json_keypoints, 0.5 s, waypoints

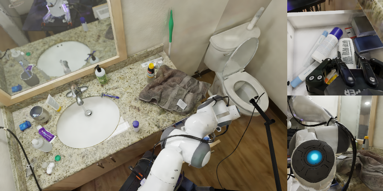R 571 34 -87, -48 52 -71, 65 75 11, 38. Camera 79 71 1151, 37 26 -89, 58 -81 0
{"arm": {"points": [628.2, -27.7, -1.2, 552.3, 12.2, -90.0, 589.7, 55.9, -83.4]}}

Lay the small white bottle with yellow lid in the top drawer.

{"arm": {"points": [628.5, -24.1, -9.6, 546.3, 11.4, -97.6, 595.3, 66.4, -90.0]}}
